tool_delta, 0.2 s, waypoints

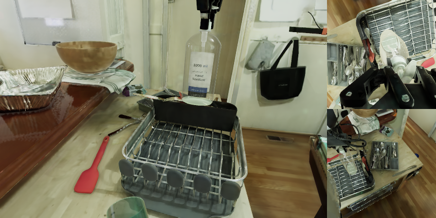R 118 31 572, -1 100 -1, -54 -1 -84, 30. Camera 454, 1 45 89, 100 -3 0

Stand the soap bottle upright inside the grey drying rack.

R505506568501500505470
